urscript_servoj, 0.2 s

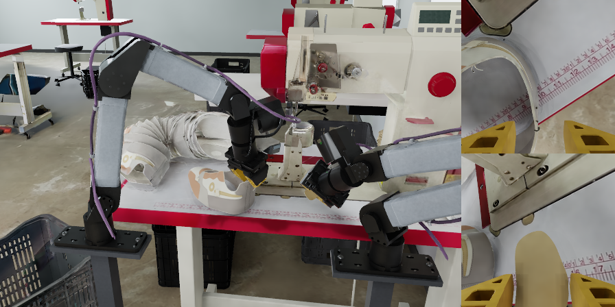R joints 50 35 9 -14 20 64, 188 -170 81, 73 34 -59, -12 -79 -61, 34. L joints -65 101 73 -48 -15 -27, 193 -10 96, 33 -11 -94, -58 -81 -11, 29. Camera -759 -108 565, 91 14 -38, 15 -99 -1
servoj([0.8752, 0.6067, 0.1633, -0.2405, 0.3448, 1.1227]) # right
rq_move(162) # right
servoj([-1.1364, 1.7666, 1.2735, -0.8352, -0.2542, -0.4646]) # left
rq_move(176) # left

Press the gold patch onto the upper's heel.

servoj([1.0921, 0.7611, 0.1644, 0.1024, 0.6321, 1.3892]) # right
rq_move(175) # right
servoj([-1.0908, 1.6738, 1.3049, -0.9127, -0.2618, -0.4341]) # left
rq_move(174) # left
